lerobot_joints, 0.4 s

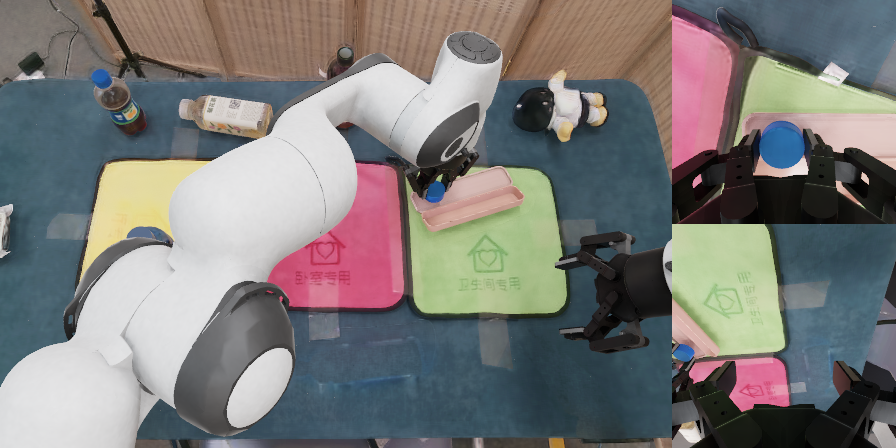R joints -132 38 110 -148 -14 125 40, 391 -320 207, 1 42 -91, -100 2 0, 85. L joints -18 62 -25 -61 18 115 -108, 624 -176 45, -12 -5 -99, 40 -91 0, 37. Camera 235 -11 836, 36 2 -93, 7 -100 1
{"right_j1.pos": -131.6, "right_j2.pos": 38.3, "right_j3.pos": 109.8, "right_j4.pos": -147.8, "right_j5.pos": -13.9, "right_j6.pos": 125.4, "right_j7.pos": 40.3, "right_grip.pos": 100, "left_j1.pos": -17.9, "left_j2.pos": 62.1, "left_j3.pos": -25.1, "left_j4.pos": -61.3, "left_j5.pos": 17.8, "left_j6.pos": 115.4, "left_j7.pos": -108.2, "left_grip.pos": 44}

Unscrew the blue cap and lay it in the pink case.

{"right_j1.pos": -131.6, "right_j2.pos": 38.3, "right_j3.pos": 109.8, "right_j4.pos": -147.8, "right_j5.pos": -13.9, "right_j6.pos": 125.4, "right_j7.pos": 40.3, "right_grip.pos": 100, "left_j1.pos": -17.6, "left_j2.pos": 61.4, "left_j3.pos": -25.1, "left_j4.pos": -62.6, "left_j5.pos": 17.8, "left_j6.pos": 115.8, "left_j7.pos": -108.3, "left_grip.pos": 1}
